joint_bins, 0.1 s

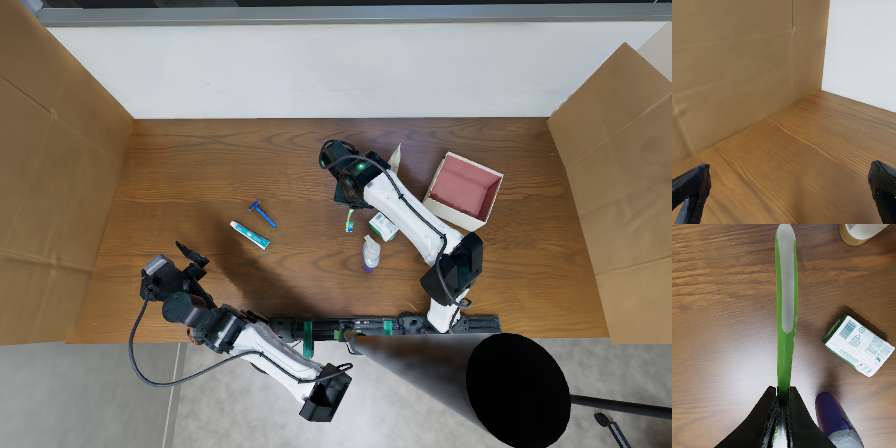R joints 39 112 107 -75 12 50, 346 -22 184, 25 -6 -97, -20 -98 1, 7. L joints 58 17 13 -1 15 1, 167 447 236, 71 70 -9, 70 -71 0, 92. Camera 21 39 903, 33 -1 -95, -1 -100 0

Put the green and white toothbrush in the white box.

114 123 134 123 122 108 0 128 128 128 128 128 128 255
